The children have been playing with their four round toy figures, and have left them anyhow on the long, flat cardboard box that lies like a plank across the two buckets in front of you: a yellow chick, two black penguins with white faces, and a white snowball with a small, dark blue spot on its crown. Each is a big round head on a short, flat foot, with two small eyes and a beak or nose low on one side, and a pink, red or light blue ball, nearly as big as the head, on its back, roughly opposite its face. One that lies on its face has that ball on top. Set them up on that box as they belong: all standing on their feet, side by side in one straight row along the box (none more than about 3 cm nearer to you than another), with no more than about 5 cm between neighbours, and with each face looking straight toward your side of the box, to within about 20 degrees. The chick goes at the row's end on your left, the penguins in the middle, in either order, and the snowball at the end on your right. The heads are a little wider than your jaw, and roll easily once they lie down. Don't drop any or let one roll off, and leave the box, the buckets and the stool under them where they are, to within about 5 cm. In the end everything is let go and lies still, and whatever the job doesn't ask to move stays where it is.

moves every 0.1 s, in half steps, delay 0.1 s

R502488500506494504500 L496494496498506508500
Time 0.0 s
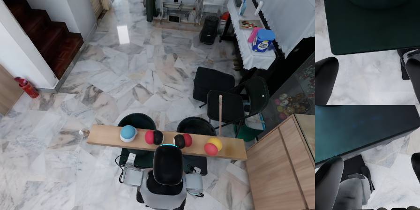C555 R568827314522585548592499461075e550745281 L447825335492590543595520476076e460742298

R506476500510488507500 L492488492497510518500
R507464512517482509500 L492478500499516524500
R503470524516486507500 L499480514501512518500
R505472518514488505500 L496484508499512518500
R507470510514486507500 L492484502499514520500
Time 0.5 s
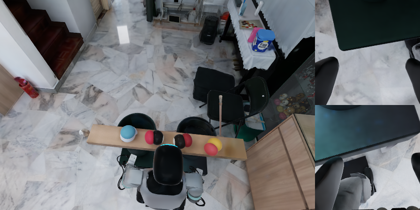C555 R569824313514583554595505469075e550745272 L446823332485590541591529469076e459743289

R511462509516484507500 L490482497497516524500
R509470510514488505500 L492486500499512518500
R507470510514488507500 L492486502499512518500
R508468508514486507500 L492486498499514520500
R510462505516484507500 L492484496497516524500
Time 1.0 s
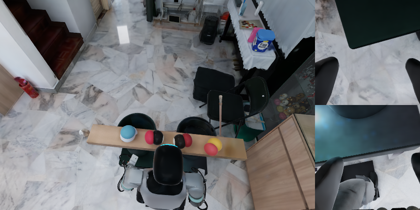C555 R570818314502578563597513481075e552744268 L445821331476588541582540460076e458744286

R508468506514488505500 L492486500499512520500
R510468505514488503500 L492486500499512520500
R510464505516488503500 L492486498499512520500
R512460505516486505500 L494484498499514522500
R512464505514490505500 L494486498499512520500
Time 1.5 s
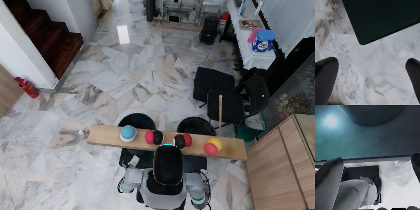C555 R570811314490571569598519494075e555742265 L443818330467585542571551452076e458744283

R512464505514490503500 L496486498499514520500
R510462503516488503500 L496486498499514520500
R512458503516486501500 L496484498499516522500
R512462503514488501500 L496484500499514520500
R510462503514488501500 L496484500499514520500
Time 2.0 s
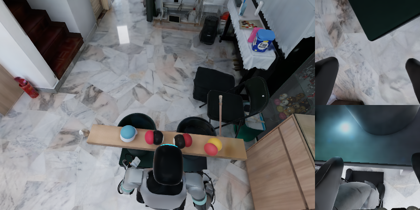C555 R571805314479564574597523507075e557740263 L442816329460580544558560445076e458744282

R508460506516486501500 L496484500499514520500
R508458504516486499500 L496484498499514522500
R508460504514488499500 L496484500499512520500
R506460504514486499500 L498484500499514520500
R506458506516486497500 L498484500501514520500
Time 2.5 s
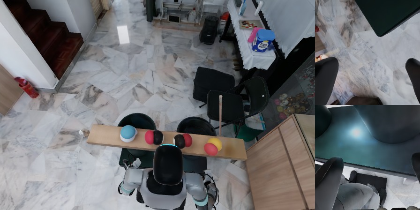C555 R570798314469557576595524520075e559739261 L441813329453575547544566439076e459744281

R504456504516486497500 L498484498501516520500
R504458504514486497500 L498484500501514520500
R502458506514486495500 L498482500499514520500
R500458504516486495500 L496480502501514522500
R498458504516486493500 L498480500501516522500
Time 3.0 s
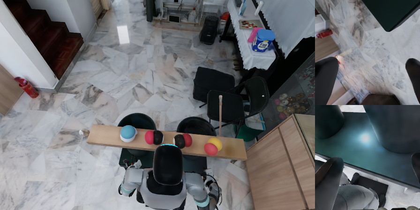C555 R569792314461552576592522533075e561737260 L441810329449569551530570435076e459744280

R500460506516486493500 L498482500501516520500
R500460506514486493500 L498482500499516520500
R498460506514486493500 L498480502501516520500
R496458504514486491500 L498478502501516522500
R496462504514486491500 L498480500501514520500
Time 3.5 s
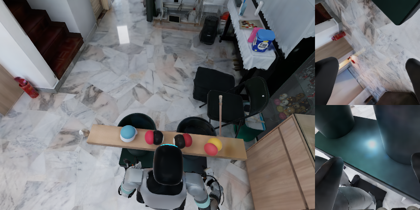C555 R566784314452547574587515546075e562735257 L441807328445561557511573433076e459743279

R488452507517480489500 L500474502501520526500
R482444507521474485500 L500468502502526532500
R474438507523470483500 L502462502502530536500
R470438508521470481500 L502460502502532538500
R468440508521468479500 L504458504502532536500
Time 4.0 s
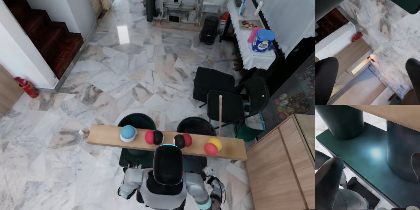C555 R562775315443542571579502562075e563732254 L441801328444549566485573433076e458743277

R469442510521468479500 L506456506504534536500
R469444510521470477500 L508456508504534534500
R467444510519470477500 L508456508504534534500
R467444512519472475500 L512456507504534532500
R469444514519472475500 L510454505506534534500
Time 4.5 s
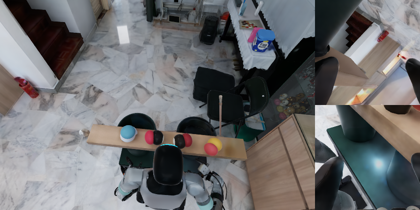C555 R554765316434543562562485577075e565729251 L441793330450535579454567441076e455741276

R471446516519474473500 L512454507506536532500
R471444518517472473500 L510452507504536532500
R471446518514474471500 L513452509504536530500
R471446520514474471500 L515454509504536528500
R471446526514476471500 L515454509504536528500
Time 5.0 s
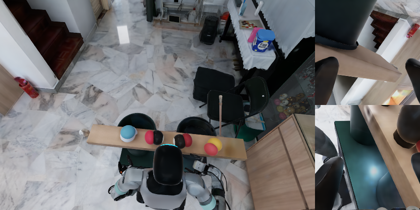C555 R547755318429549551539467586075e570725252 L442784332465523591426553458076e448738275

R472446528514476471500 L513452509506536528500
R474446532510476469500 L511450511506538528500e462466498
R476446533508478467500 L509450514503538526500e460460500
R480448539504480466500 L505448516503540526500
R482448543500484468500 L505448520503540524500
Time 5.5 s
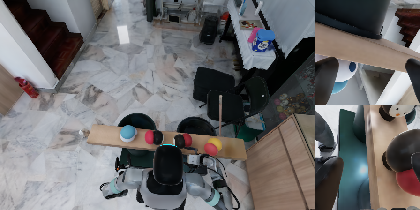C555 R540744324432561541512454588075e578721261 L443774334487516598408535482076e439731276

R489456547494486468500 L503450518501538524500
R493460546488490469500 L499452518501538524500
R500474538487496475500 L501460516501532518500
R506488530485502479500 L497470514499526514500
R507492526485502483500 L493472514499522512500
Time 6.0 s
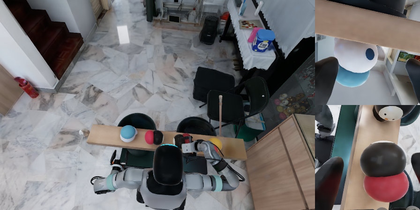C555 R537733336447579531487456589075e586708284 L442763338514514598402516512076e430719281

R509490526489502483500 L489474515501518510500
R511492525487504483500 L489472515501518510500
R514492527489504481500 L487470517501520512500
R514488533491504480500 L485468519501520512500
R514492527491504482500 L487474517503516510500
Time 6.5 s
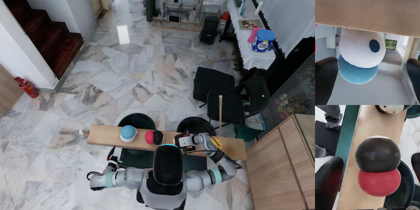C555 R537731340456587523481465592075e585703295 L441758340528518594404509527076e428712283

R513490525493506484500e488472533 L487474517503516510500
R513490525495506484500e488468529 L485476517501518512500
R511490523493506484500 L483474519501516512500
R507492520491504486500 L483476517501514512500
R507488520497504490500 L485480515503510510500
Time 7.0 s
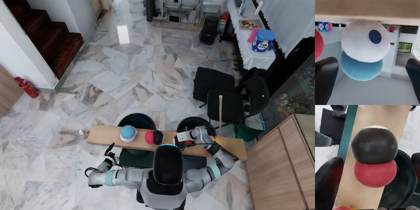C555 R539731344469594515477477595075e581698304 L439753343541521589409504541076e427707286

R509486520499504490500e489474515 L485482515503512510500
R507484520499504490500e489468515 L487482515503512510500
R505486518497504490500 L485480515501512510500
R503492514496504492500 L485480515501510510500
R501488516498504492500 L485482515502510508500
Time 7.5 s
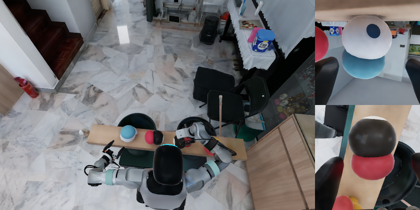C555 R541730347478597512477483596075e579694307 L438751345548524584413500550076e426705287

R503484518502504492500 L485482515502508508500
R503482518504502494500e490470507 L487484513502506508500
R503482518504504494500e490466505 L489484513502508508500
R501486514500504494500 L487482513503512510500
R499492512496504492500 L485482515503514512500
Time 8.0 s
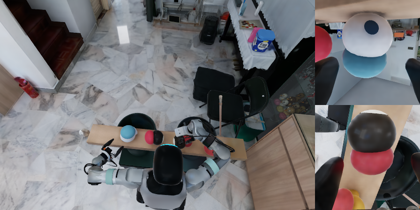C555 R542729348485599508477488597075e576691310 L438750346554526580418498557076e426704288

R499488514498504492500 L485484515503512512500
R501484516499504490500 L487482515503512510500
R501482516502502492500e484470507 L491486511500510508500
R501484516499502488500e479464511 L493488510501516512500
R499488512493504486500 L495488512501522516500
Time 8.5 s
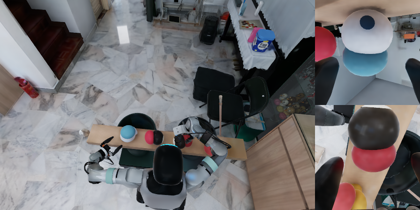C555 R542730349495600502478497597075e573688314 L437748348562530573425495566076e427704290

R498496508493506486500 L491488513501520516500
R498490508500504494500 L490492509501512510500
R499484510506504500500 L490494505502504506500
R497482512508502502500 L490492507
R497482514508500502500 L490488507504498504500
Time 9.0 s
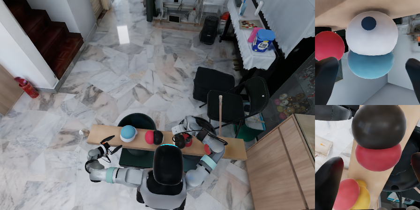C555 R542731349502600495479506598075e569685316 L437748348568535565434492574076e427706292

R495482514508500502500 L490488507
R495484510506500504500 L492488506
R494490506 L494490506
R496494504 L494494504
R498496502 L496496502
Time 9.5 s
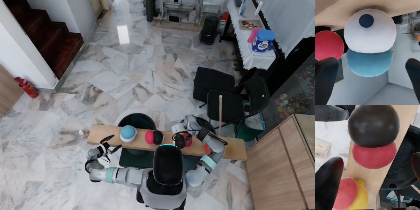C555 R542729350501600498480503598075e569685316 L437747349568535565434490574076e427705292

hold
hold
hold
hold
R502524498
R504548496
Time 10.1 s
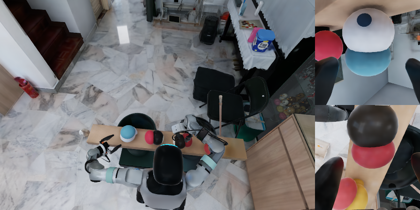C555 R542729351501600498481502598075e569685316 L436747349567535565433490574076e427705292

R504568496500498500500
R504570496
R504548498e500504500
R502540498e496498502
R500542494
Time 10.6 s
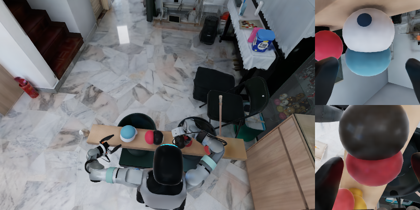C555 R543740351501600500480500598075e570689317 L436747349567535565433490574076e427705292

R502538492
R500530494
R500526496
R500522496
R502512496
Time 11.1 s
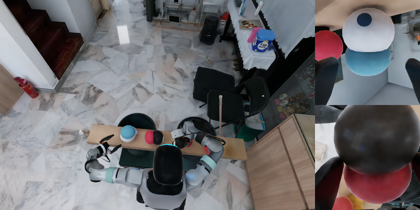C555 R543746350501600499480501598075e570690317 L436747349567535565433490574076e427705292

R502510496498498498485
R500508496498498498485
R500508496498498498486
R500508494
R500508494
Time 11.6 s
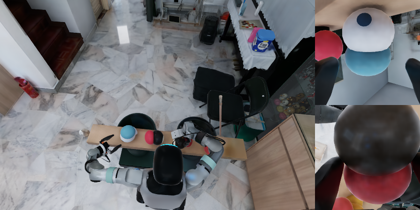C555 R543747350501600499480501598075e570690317 L436747349567535565433490574076e427705292

R500486496
R502464496
R502466496
R500480498
R498492498
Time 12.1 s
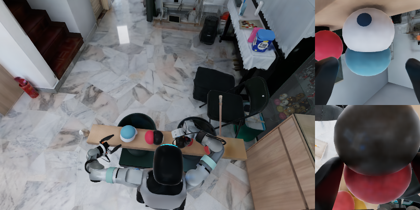C555 R543743350503600498480502598075e570689317 L436747349567535565433490574076e427705292

R496492500
R496492502
R498492502
R498494502
hold
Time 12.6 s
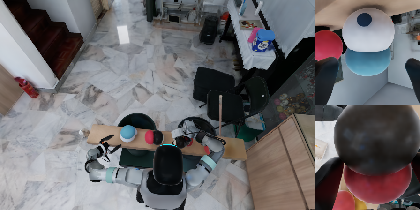C555 R543743350502600498479502598075e570688317 L436747349567535565433490574076e427705292

hold
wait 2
R512502503504486502490
R522502507508470504490
R527504509510458505490
R525504511510454503490
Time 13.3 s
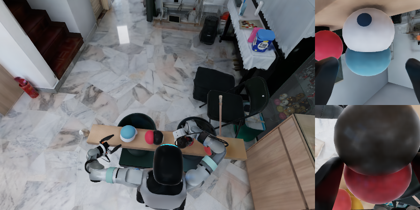C555 R545742350499600500470500595075e572688315 L436747349567535565433490574076e427705292

R523504511510454501490
R521502509510452501490
R518502507508452500490
R516504507506452500490
R516504507506454500490
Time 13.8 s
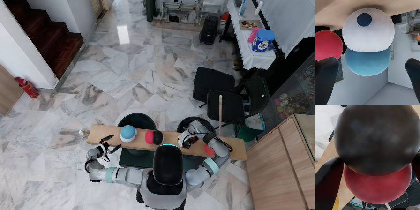C555 R549743352496600506442493581075e575689311 L436747349567535565433490574076e427705292

R518504507504454498490
R518502505504454498490
R518504505502454496490
R516504503500454496490
R516506503498454496490
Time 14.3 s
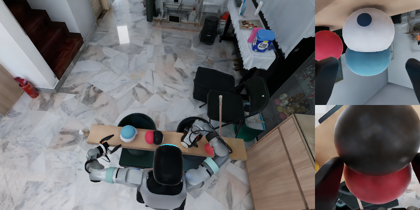C555 R553742353495600508418491557075e575690311 L436747349567535565433490574076e427705292

R518506501496454496490
R518508501494454494490
R518510501492456492490
R518512501492460492490
R512510499494472494490
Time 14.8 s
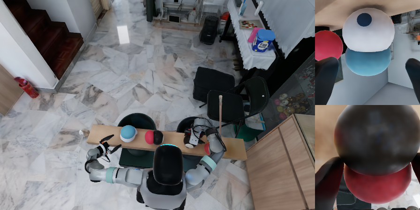C555 R556743355497600504402496522075e571692317 L436747349567535565433490574076e427705292

R512510497496486496490
R508514496496494496490
R504516496496494498490
R502518496498494498490
R504514496
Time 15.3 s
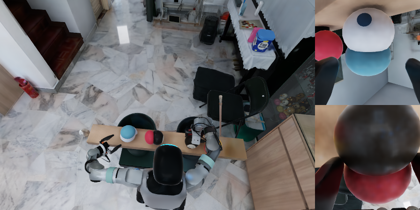C555 R557745355499600501401498511075e568694319 L436747349567535565433490574076e427705292

R502510498
R502506498
R502506496496500498514
R502506496
R502506496
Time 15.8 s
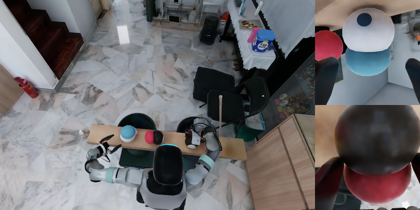C555 R557746355499600502400499510075e567695320 L436747349567535565433490574076e427705292

R500506496
R500504496
R500504498
hold
hold
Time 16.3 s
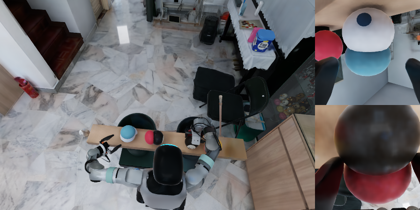C555 R557746355499600501401499510075e567695320 L436747349567535565433490574076e427705292

hold
hold
R500482498
R500462498
R502444498500506502500
R504440496500512502500
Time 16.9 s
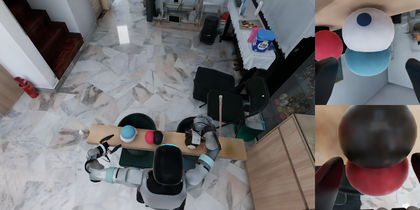C555 R557744355500600500400500509075e567693320 L436747349567535565433490574076e427705292

R515452489500522502500
R523466481498530502500
R540482470500536500500e534464458
R548488465502540500500e537466448
R560498461502542498500
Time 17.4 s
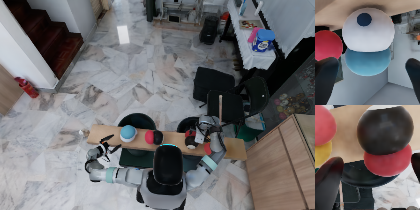C555 R563733351499600502404498527075e571685314 L436747349567535565433490574076e427705292

R562506462504542496500
R562500470508540496500
R561496477510538495500
R541498488506526496500
R535498490502518498500
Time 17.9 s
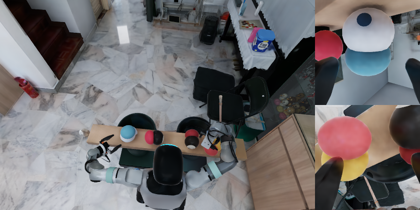C555 R577733343502600505417499556075e579682302 L436747349567535565433490574076e427705292

R533498490498514500500
R539498488498516500500
R531498488498514502500
R525498489498512502500
R522498491498510502500
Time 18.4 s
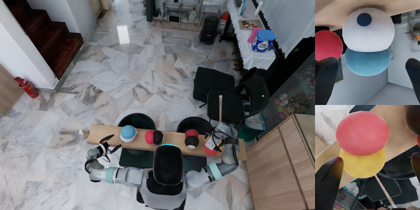C555 R583733341503600504423500564075e580682300 L436747349567535565433490574076e427705292

R518498493500508502500
R514502495498506502500
R512504495498508502500
R510506497496508502500
R508504498496508502500e493494510
